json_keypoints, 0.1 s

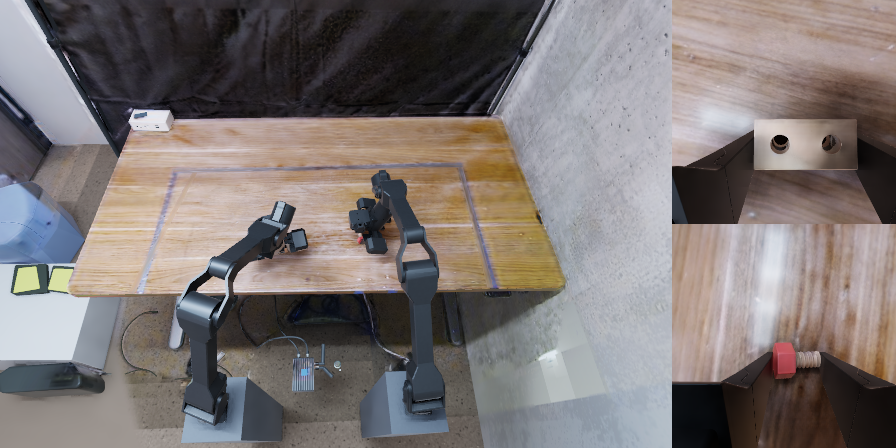R 466 -148 16, -4 34 -94, 99 11 0, 32. L 430 121 22, 37 8 -93, 23 -97 1, 57. Camera -82 -25 980, 53 -4 -85, -4 -100 2
{"right": {"points": [471.1, -188.4, 129.0, 440.6, -150.5, 16.3, 491.9, -145.0, 16.0]}, "left": {"points": [385.3, 111.1, 133.3, 438.6, 83.5, 22.6, 421.0, 158.3, 22.1]}}

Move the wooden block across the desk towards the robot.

{"right": {"points": [471.1, -188.3, 129.1, 443.4, -150.2, 16.4, 489.0, -145.3, 16.2]}, "left": {"points": [385.1, 110.3, 132.4, 437.8, 86.4, 21.7, 421.7, 154.0, 21.2]}}
